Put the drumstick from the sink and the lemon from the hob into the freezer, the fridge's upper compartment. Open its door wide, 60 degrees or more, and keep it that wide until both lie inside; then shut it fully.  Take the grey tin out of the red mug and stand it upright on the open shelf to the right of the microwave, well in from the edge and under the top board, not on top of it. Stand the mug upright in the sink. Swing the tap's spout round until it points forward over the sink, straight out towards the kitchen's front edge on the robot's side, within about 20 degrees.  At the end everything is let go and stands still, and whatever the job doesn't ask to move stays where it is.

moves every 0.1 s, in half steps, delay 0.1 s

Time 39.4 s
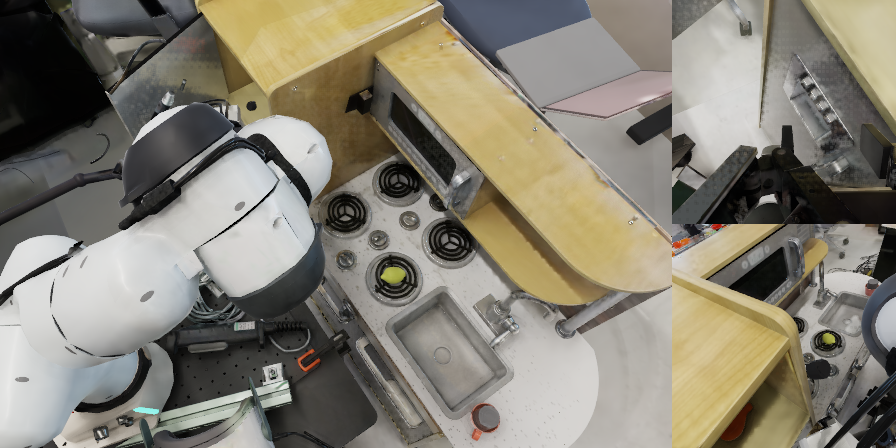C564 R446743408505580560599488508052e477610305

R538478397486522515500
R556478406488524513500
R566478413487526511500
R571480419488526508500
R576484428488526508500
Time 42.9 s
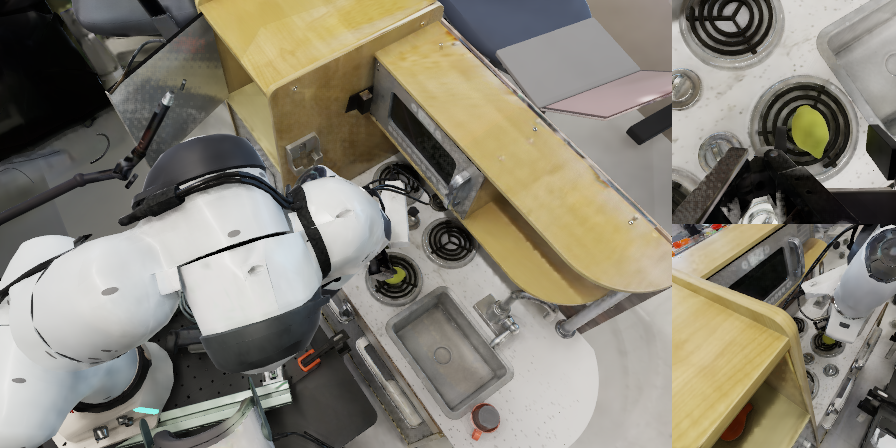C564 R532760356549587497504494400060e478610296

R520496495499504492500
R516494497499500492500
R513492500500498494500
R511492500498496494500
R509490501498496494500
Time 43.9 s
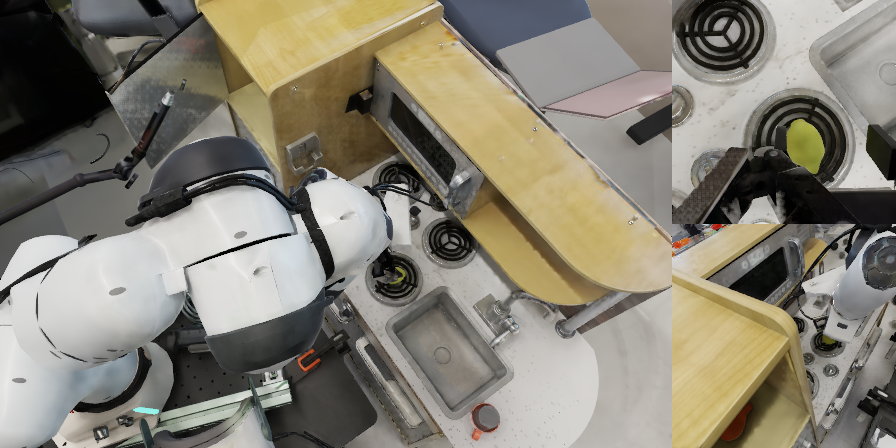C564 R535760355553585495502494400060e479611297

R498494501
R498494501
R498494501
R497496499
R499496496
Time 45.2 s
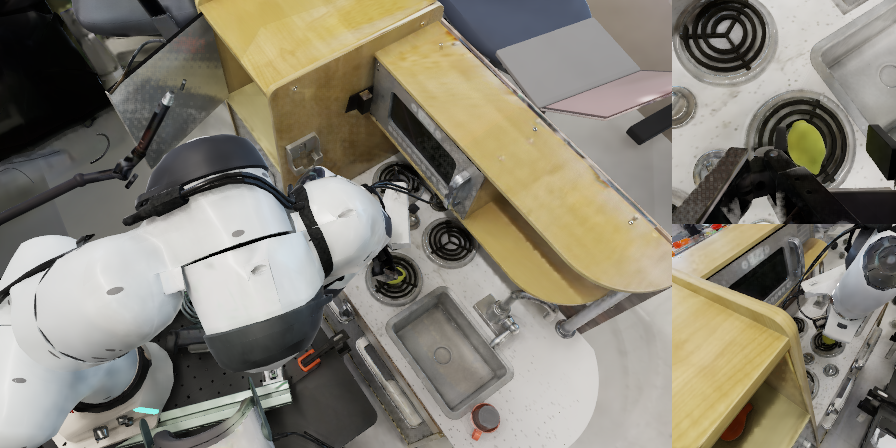C564 R535760356553585496502494400060e479611297

hold
R501508497
R499518498
R500538500
R501558502
R499578503
R502588506
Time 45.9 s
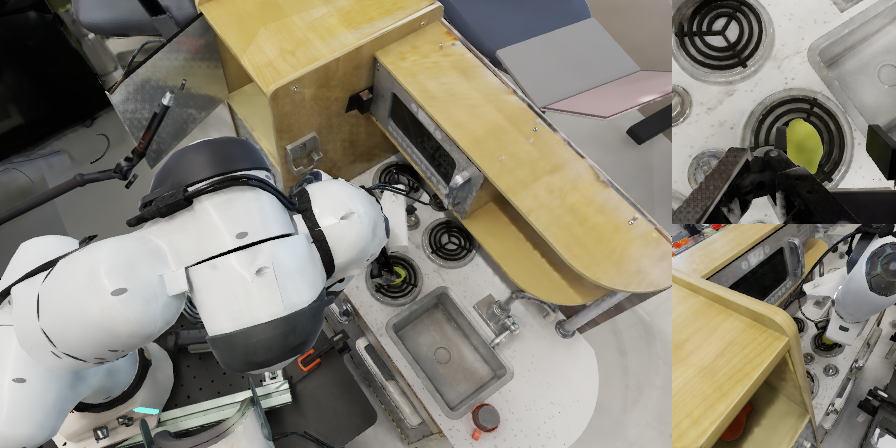C564 R534762355554584495502493400060e480612297

R508576510
R511572513
R512566515
R511562513
R511550513
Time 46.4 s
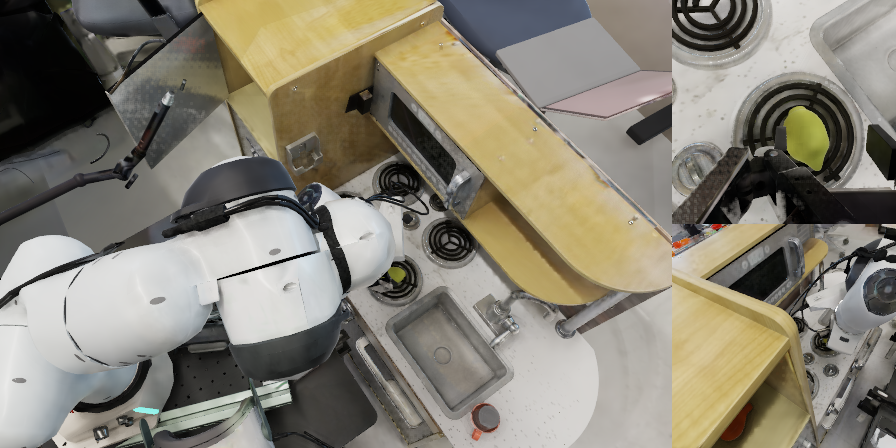C564 R533772354553585495501494400060e484620296

R508548512
R509544514
R508542512
R508542512
R508544510
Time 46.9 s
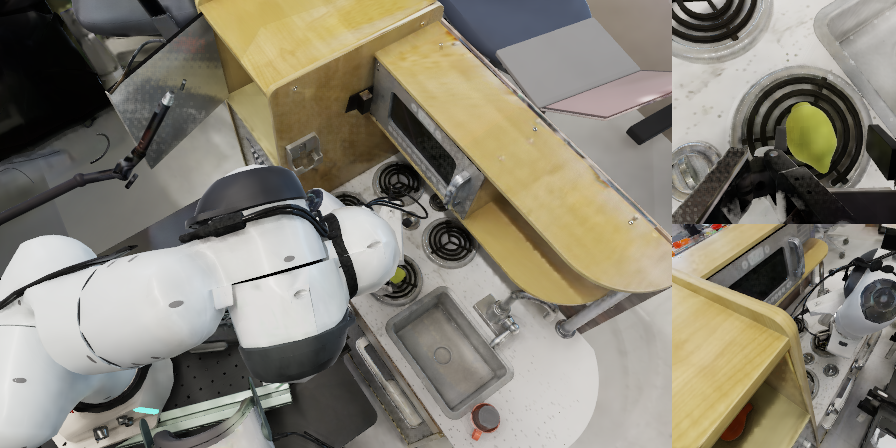C564 R533776354553585495501494400060e486624297

R508544510
R506540511
R506534511
R506530511
R508526510
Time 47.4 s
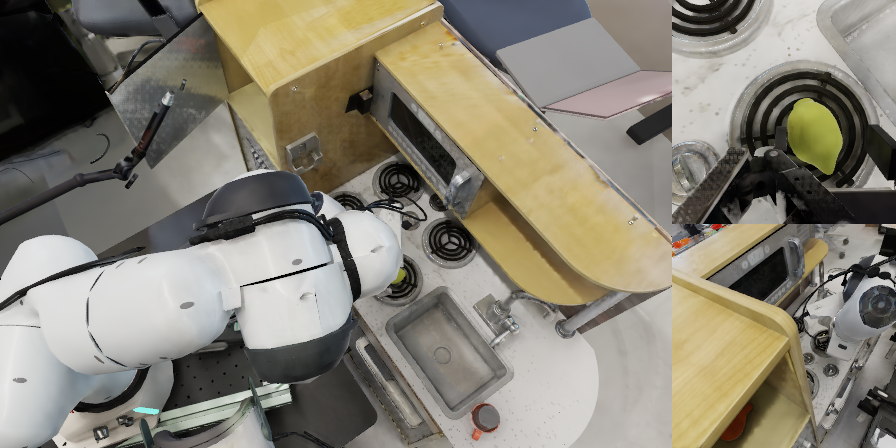C564 R533779354553585496501494400060e487626297

R508524510
R505522509
R503516508
R501508504
hold
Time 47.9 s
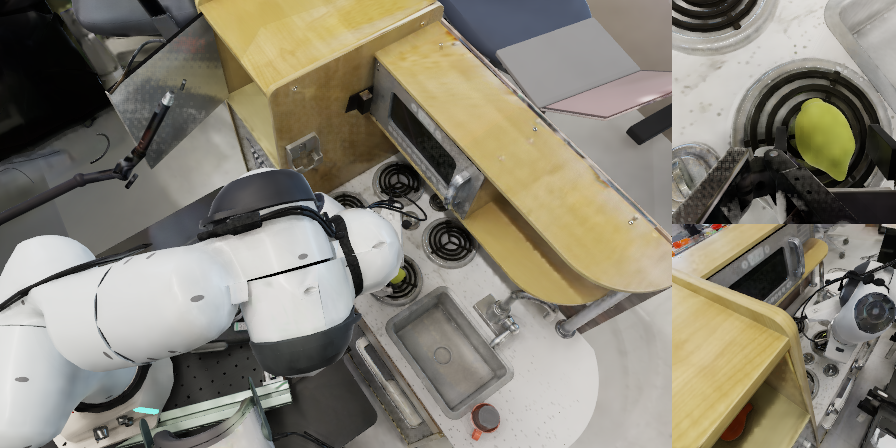C564 R534782356553584495502493400060e488629299

hold
R499496498
R497496499
R497496499
R497496499
R497496499
R497496499
R497496499
R497496499
R497496499
R499496496
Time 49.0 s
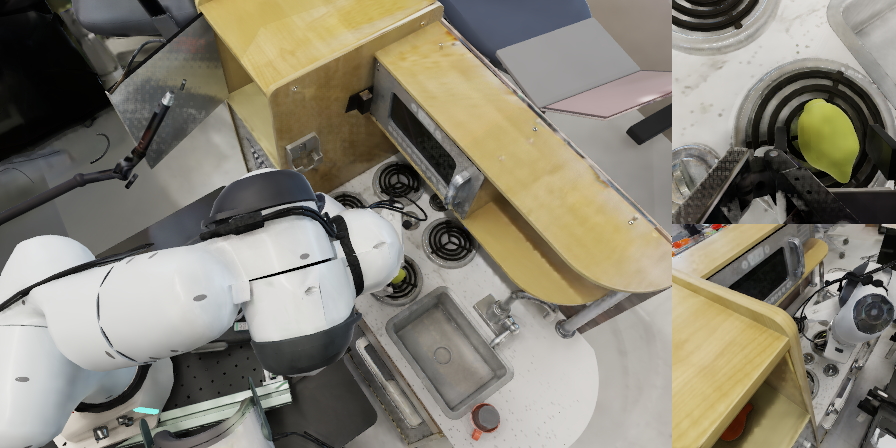C564 R534782356553585495502494400060e488629299

R499496496
R499496496e496492506
R499498496
R497498497
hold
hold
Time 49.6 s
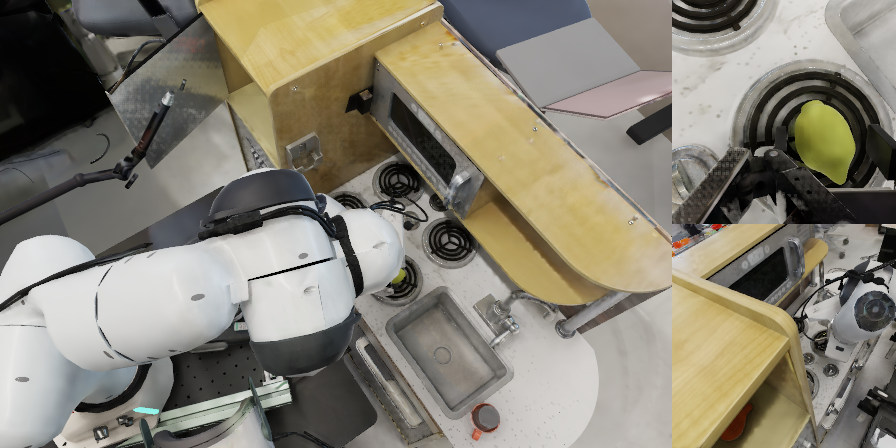C564 R535782355553585496502494400060e488629299

hold
hold
R501500502500502500460
R501500502500502500460
R502500499500502500460
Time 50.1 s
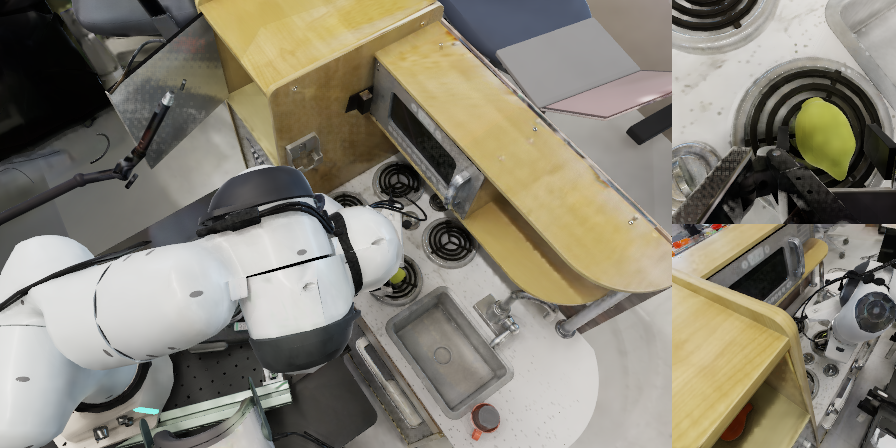C564 R534782356553585496502494400053e487628300

R502502499500500500460
R502502499500500500461
R500502500500500500464
R500502500500500500464
R500502500500500500464
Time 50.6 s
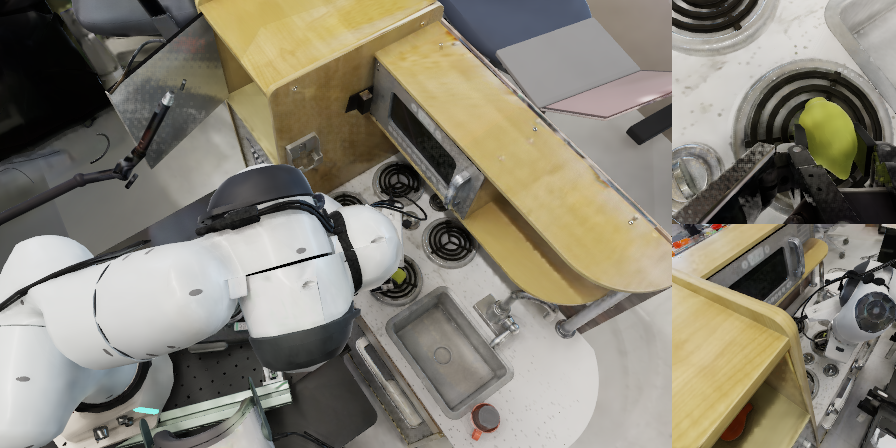C564 R534782356553585496502494400035e487628300

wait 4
R500494500
R500484500
R500460500
R500438500
R497414499
R495400498
R490420497
R490448495
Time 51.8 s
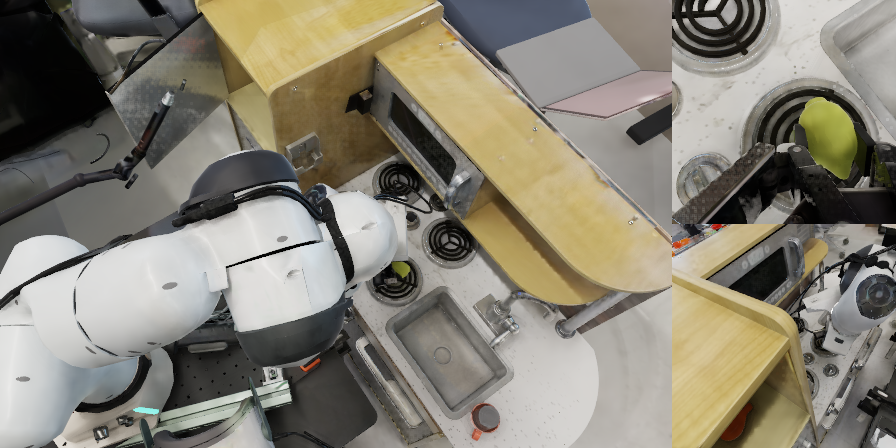C564 R536772356554584496501495400035e484621300

R487474494
R487492494496498506490
R490496495498498505490
R492496496
R495496498
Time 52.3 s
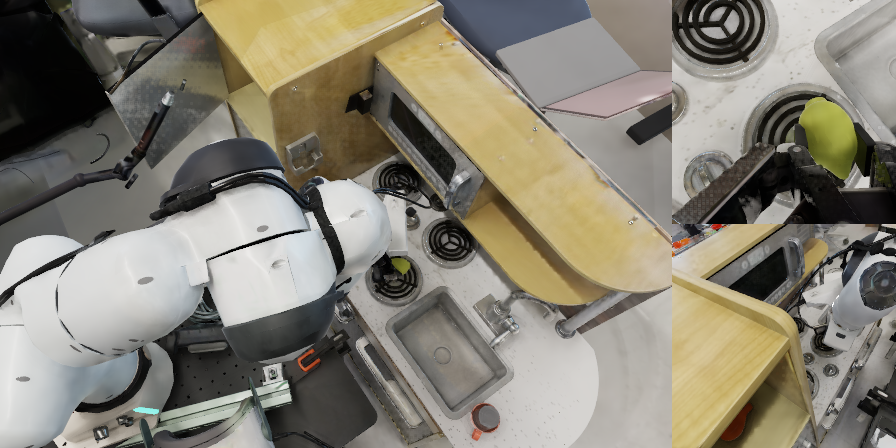C564 R535768356554584496501494400035e482616300

R497496499
R499496498
hold
hold
hold
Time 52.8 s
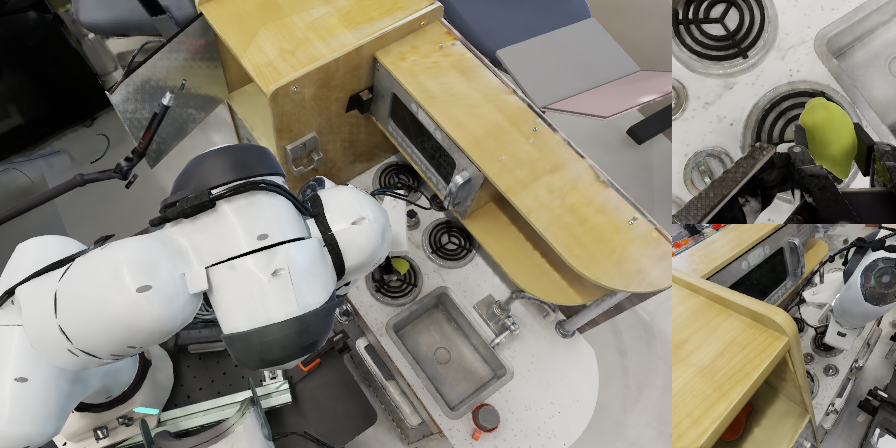C564 R534767355553585496502494400035e482616298

hold
R489490506498490501490
R477482513499478503490
R460468519499464504490
R453458523501454504490
R447452523501448502490
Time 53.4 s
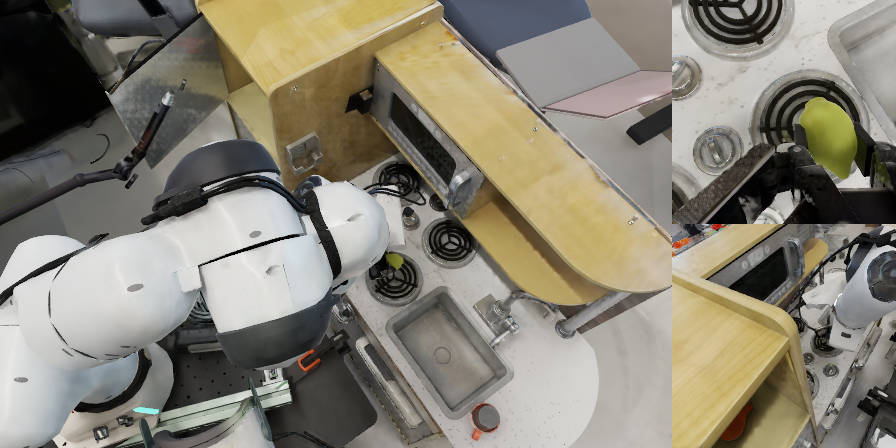C564 R530765358550586501513494401035e480614298

R443450520501446502490
R442450521500444500490
R440450522500444500490
R440450523500444500490
R440450523502446499490
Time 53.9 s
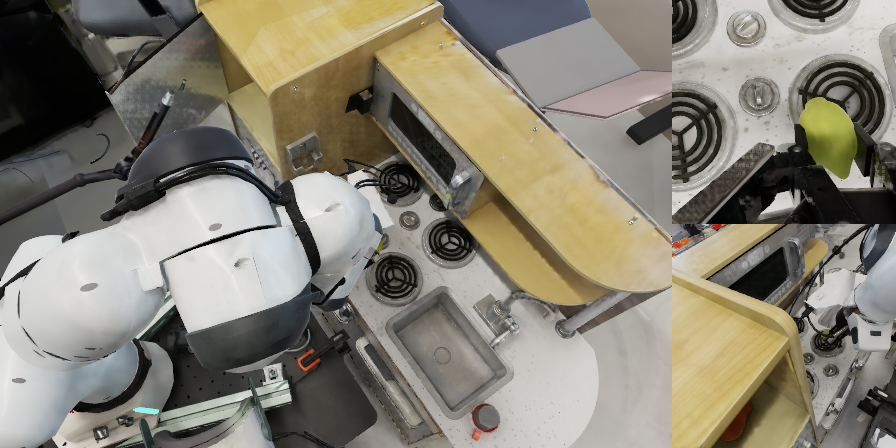C564 R519757363544588519545496411035e475606296

R439450526502446499490
R437452527502444499490
R435454527502444499490
R435454527501444497490
R432454529503446497490
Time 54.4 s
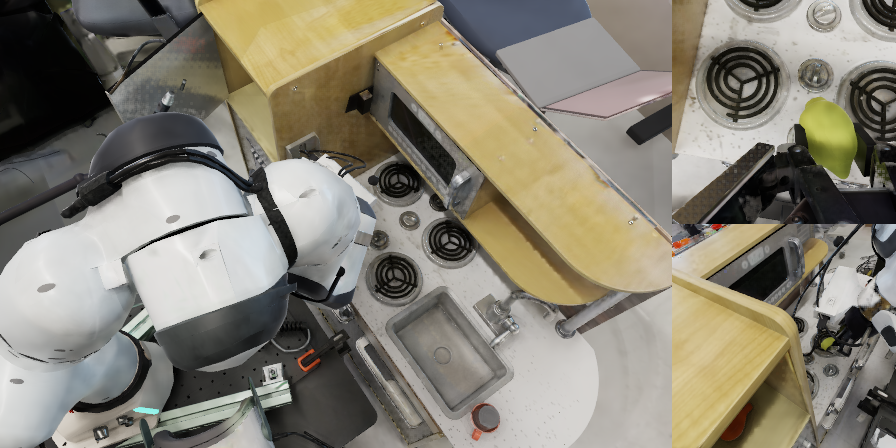C564 R505748369533588534573498432035e471600295

R430456529503446497490
R427458528504446499490
R429460527504448499490
R429464527506450498490
R427468526505452496490e503500473
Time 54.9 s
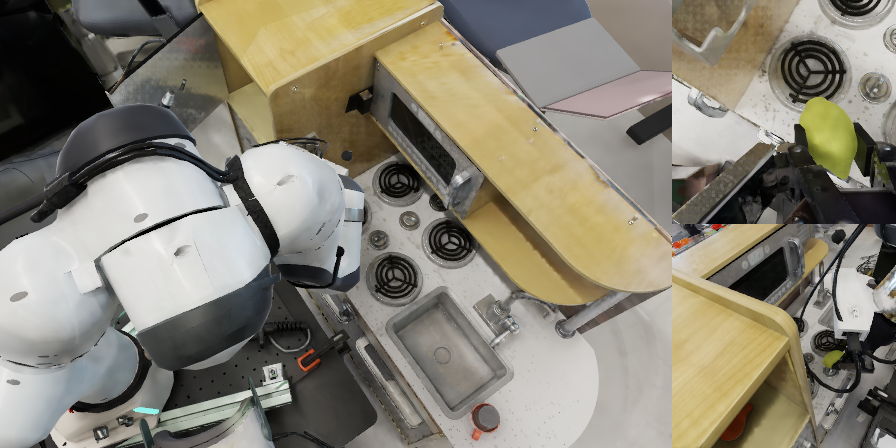C564 R490740376519587545592500461035e467597294

R425474527506454498490e510506469
R421482524506456498490
R419490529508458499490
R415496535511460500490
R424500536511464502490
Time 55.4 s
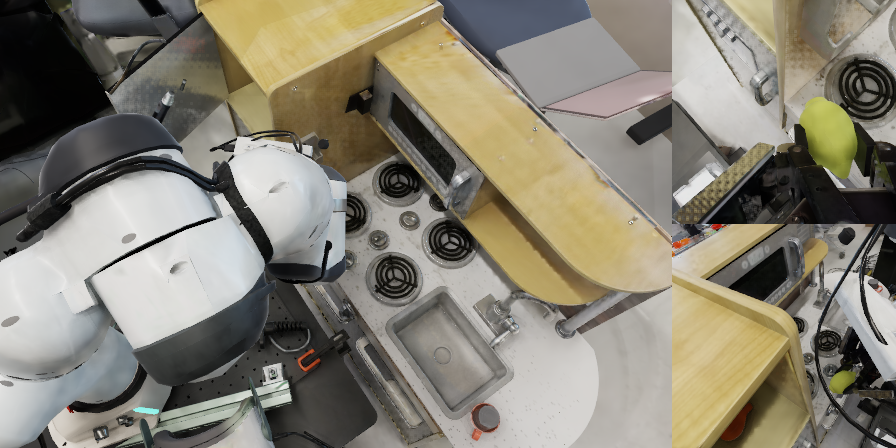C564 R474735380506586551599499490035e467596291

R425504540513466502490
R426508543514466503490e556556478
R425512546514466503490e560564478
R425516552517470505490
R427522558518472504490
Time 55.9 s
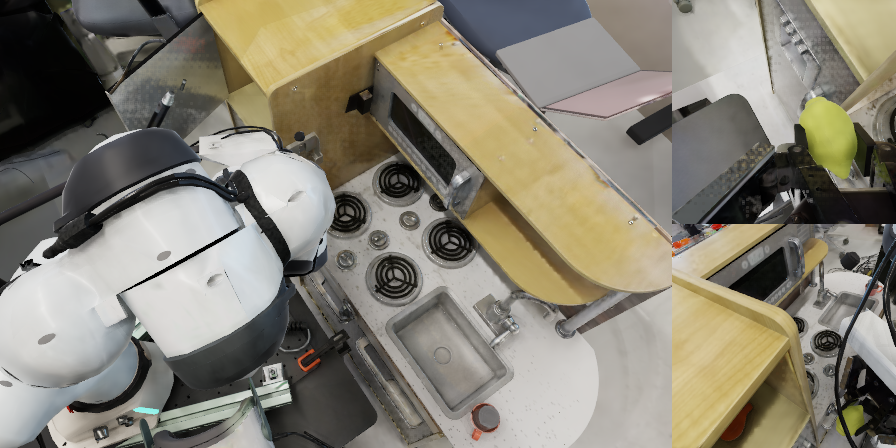C564 R458734386493583555599499514035e471601290

R432522565520476503490
R437524578523480505490
R441524589527482503490e582634486
R446524598529486504490e583650487
R459520610530494506490
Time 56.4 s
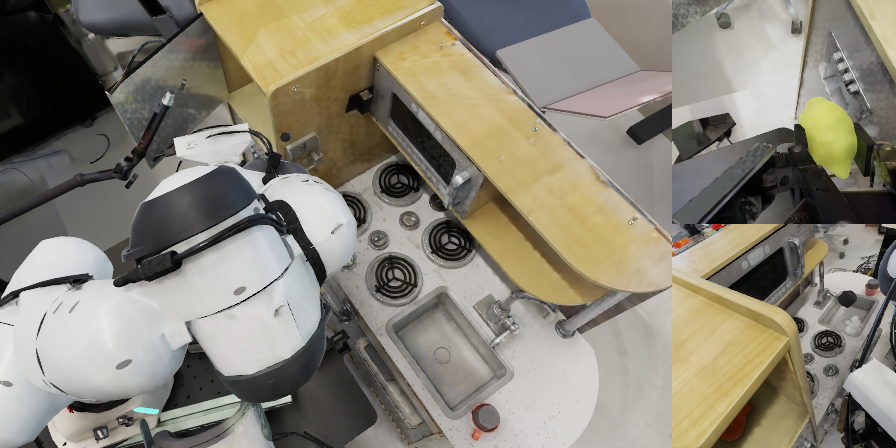C564 R444736395483577561595498530035e481613289

R473514620531504508490
R484510622532510506490e563688475
R506506623529518503490e551682476
R522504620525524504490
R535502615522530503490
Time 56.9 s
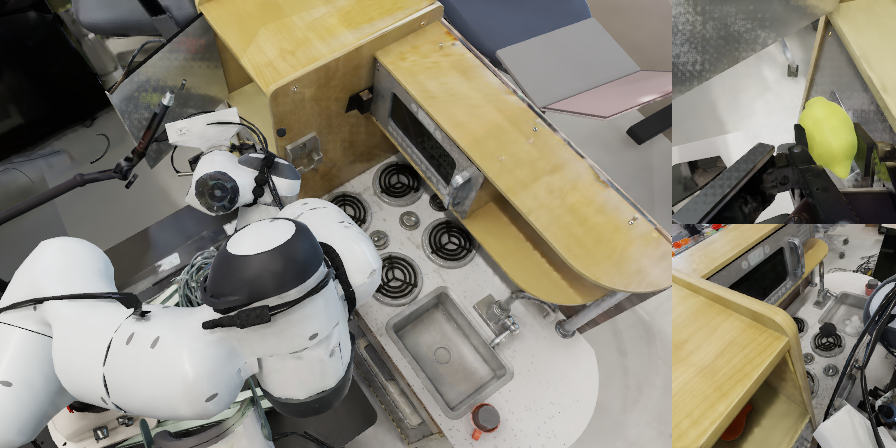C564 R440736413483567572596493528035e490634287

R551502607517532500490
R560504602515534499490e511616507
R565508592509534497490e508592516
R561514580506532498490
R550518567503526497490
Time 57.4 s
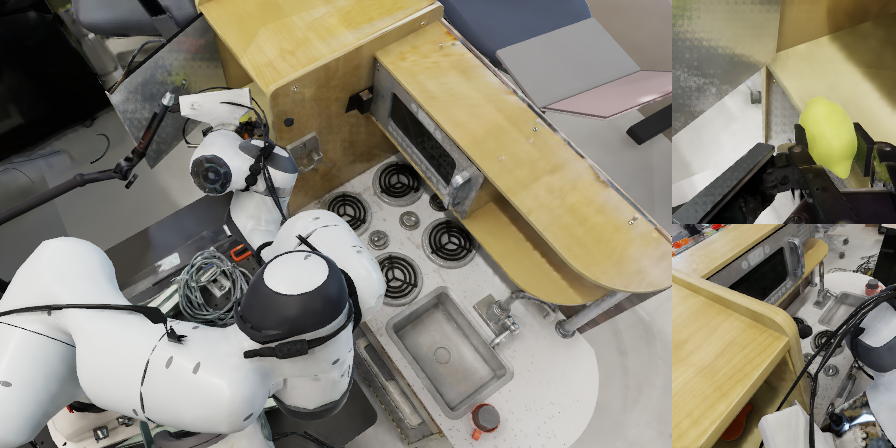C564 R450734430500561579599489508035e493650287

R541522560503522497490
R533524552502520499490
R528524547502518499490e499516545
R523524541502516499490e498508543
R522522537502516499490
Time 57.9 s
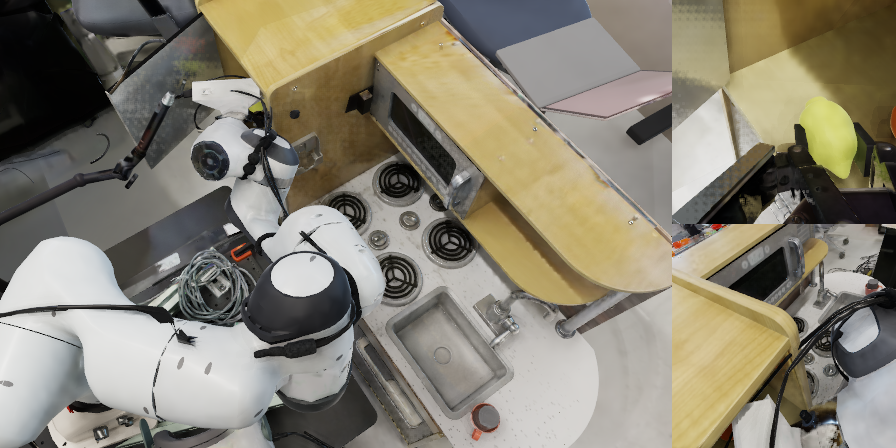C564 R456735436509561579599487499035e493654289

R521520535502514499490
R520522531502514499490
R519524529502514499490
R516526526502512499490e497500539
R511524524503510501490e498500535
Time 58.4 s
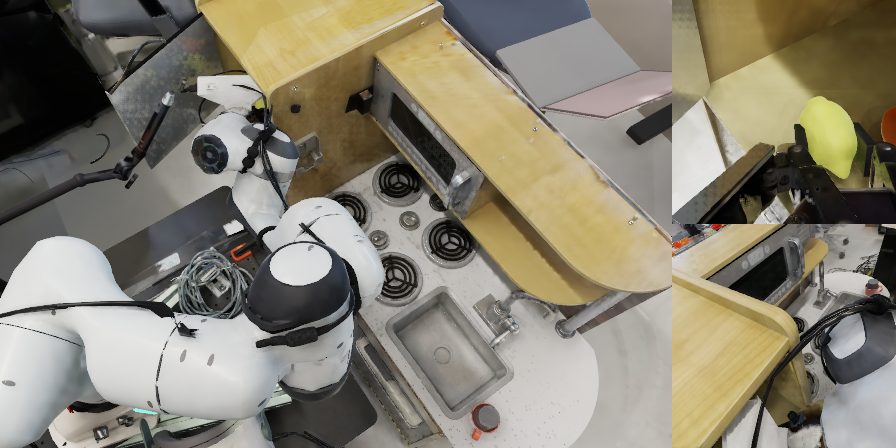C564 R459736438512561578599486495035e493654292

R507522521503508501490
R506522517502508499490
R505522515502506499490
R507524513502506499490
R504522511
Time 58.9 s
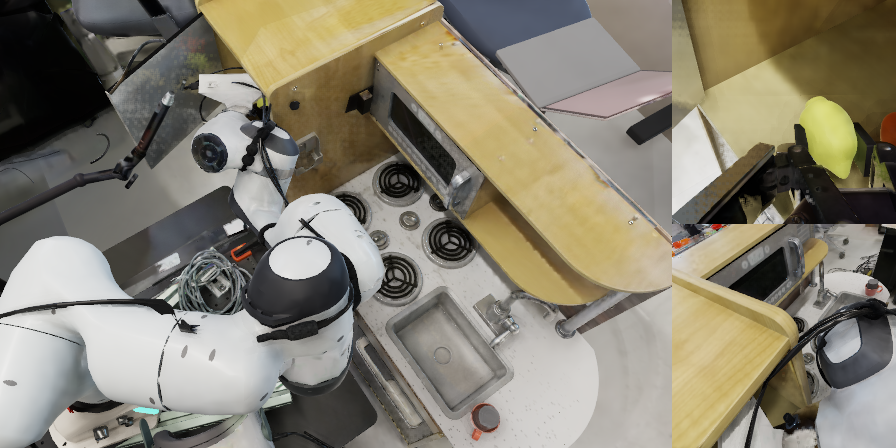C564 R459736440514560579599486493035e493654294

R503518508
R501510504
hold
hold
R501498496
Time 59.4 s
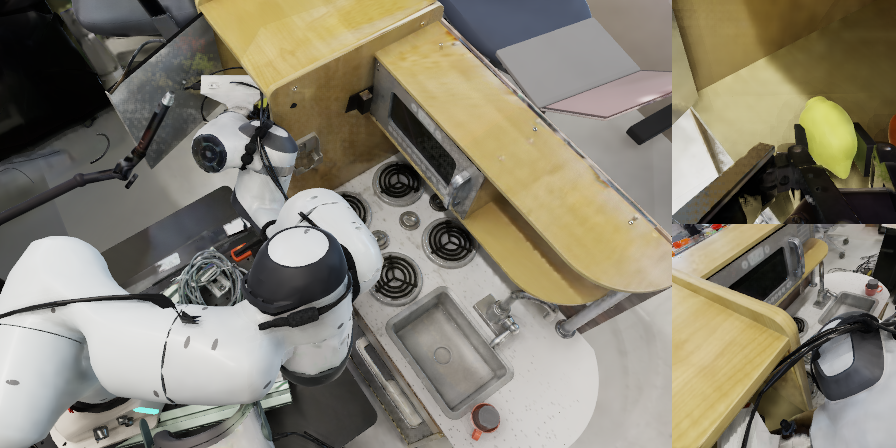C564 R460739442515560579599486491035e493654297

R501498496
R501498496
R501498496
R501498496
R501498496
R501498496
R499498496
R499498496
R499498496
R499498496
R499498496
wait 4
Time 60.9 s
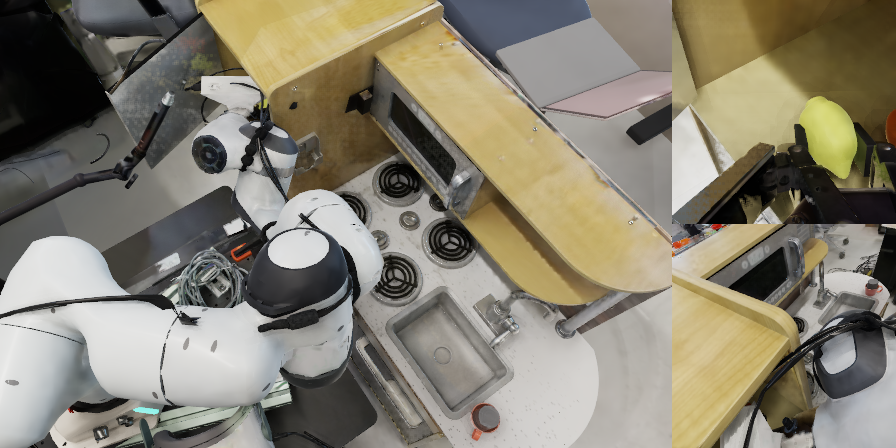C564 R460739441515560579599486491035e493654296

hold
R498498501500500500520
R498498501500500500520
R498498501500500500520
R500498500500500500514
R490494491501496502505
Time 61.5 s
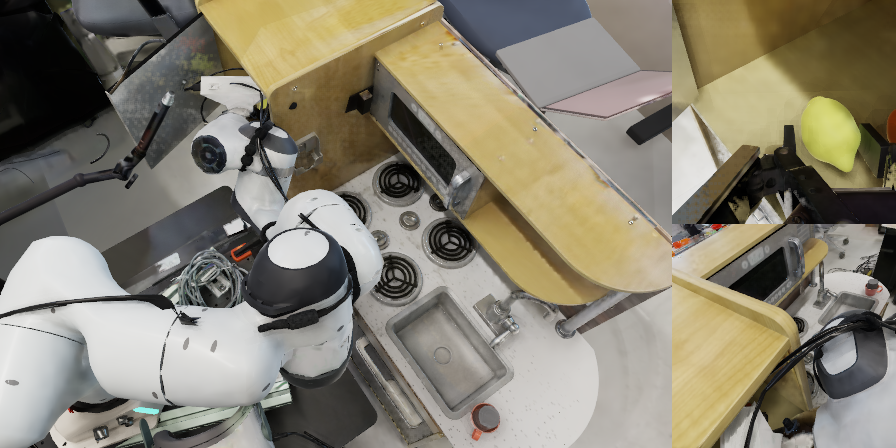C564 R460739441515560579599486491055e493654295

R478490480499490503500
R459488464499482504500e501476478
R446486451498476507500
R439494437494474508500
R435502425491472510500
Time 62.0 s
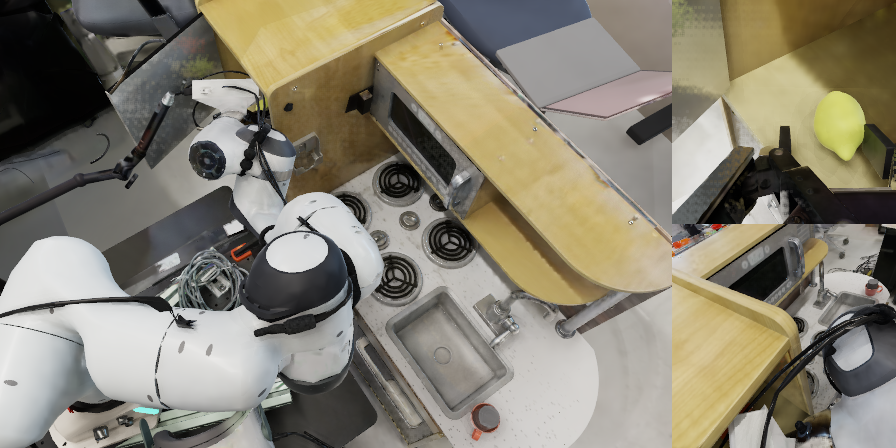C564 R453736437508560580599489499055e493652293

R436508417486470509500
R439510413484470510500e496458472
R451510409483470510500e493446475
R457508405483470510500
R466508406483470510500
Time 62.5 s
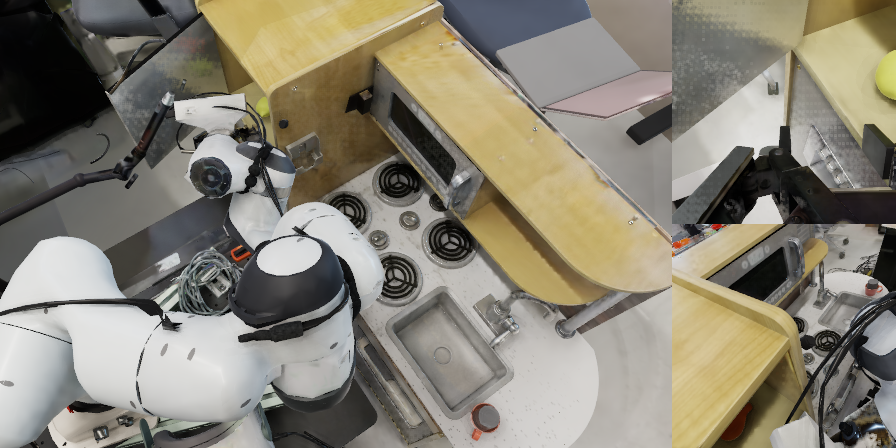C564 R441737423489565575598496517055e492644289

R482502402480474509500
R496496400479476507500
R506492398479478506500
R522486401479484501500
R535480407478490499500
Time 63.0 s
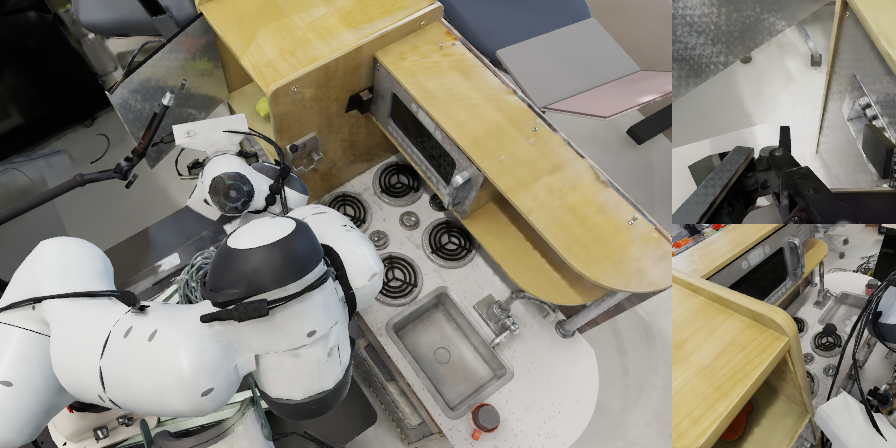C564 R438738404473571565595507531055e489630287

R539476414480494499500
R548474421482500498500
R556472425486504497500
R560472430487508498500
R565472432490512501500
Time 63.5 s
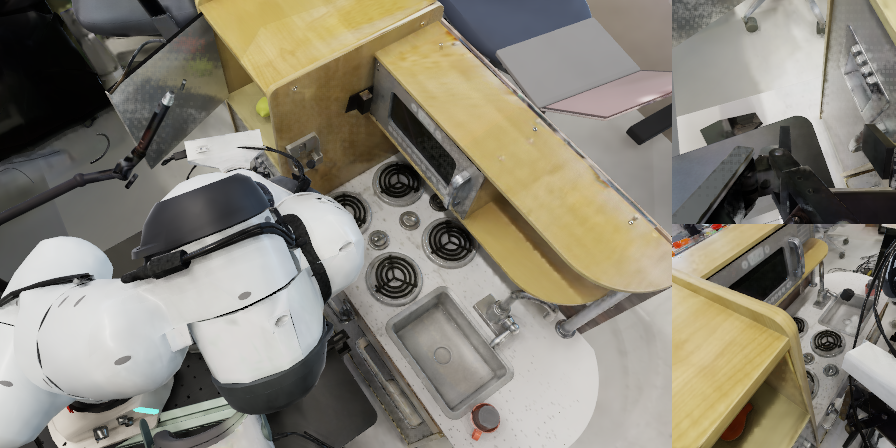C564 R446735388472577558594510531055e480611287

R568472435492516501500
R571472438494518502500
R570472441494518502500
R573474444495520504500
R572474451495518504500
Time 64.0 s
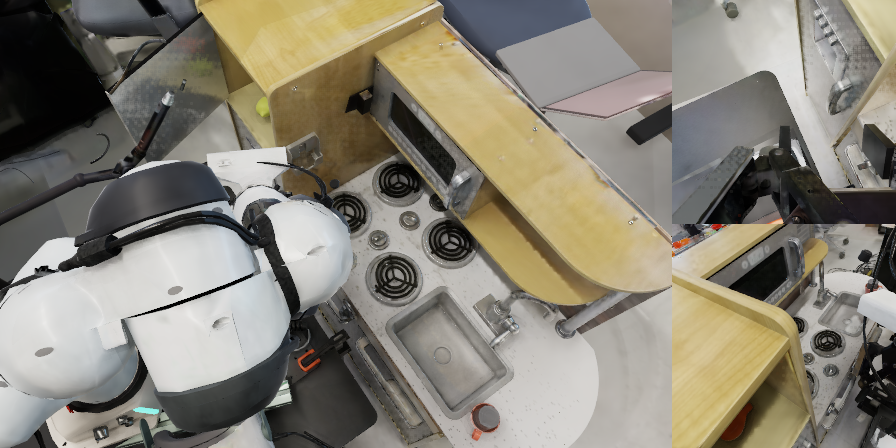C564 R459731376478580556597512521055e472601283

R564476460496516501500
R558476471498514501500
R542478487500510500500
R538480493501508502500
R535482496501508502500
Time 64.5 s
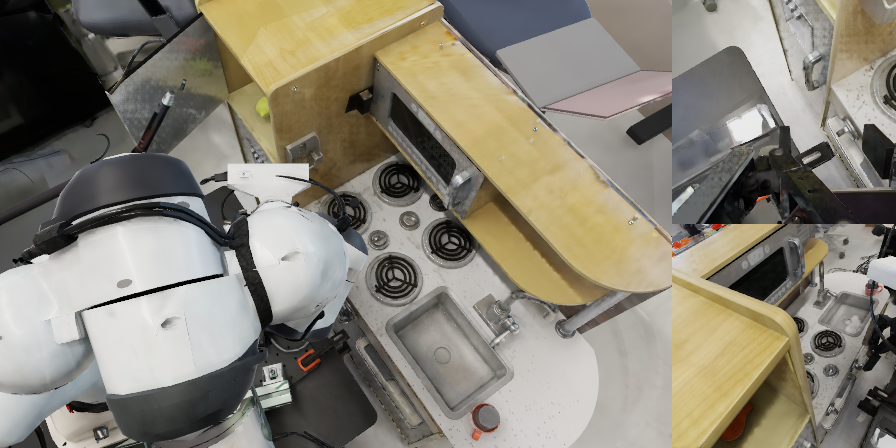C564 R469729367483582554599512511055e467596282

R535484496503506501500
R532484499503506501500
R528486501503504503500
R528486501503504503500
R529486503503504503500
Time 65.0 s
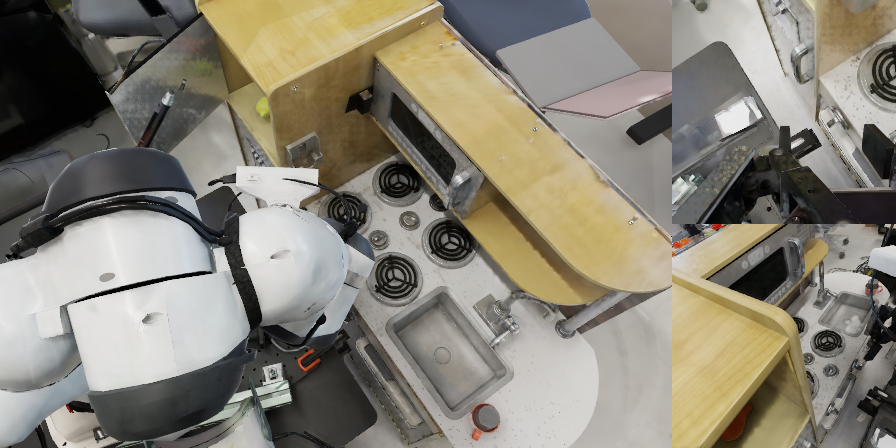C564 R473728364486583554599513507055e465595282

R527486503
R522486507
R514488510
R511490513
R509490514
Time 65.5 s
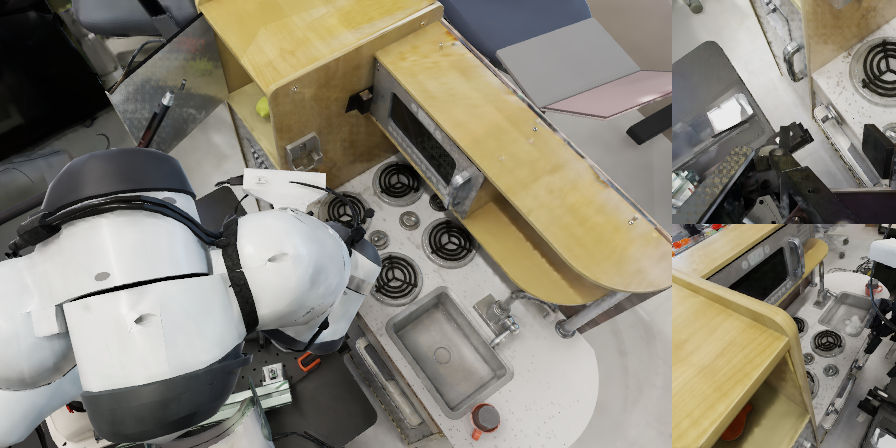C564 R475728363487583554599513505055e465595282

R509490514
R509490514
R507494513
R504496511
R500500506
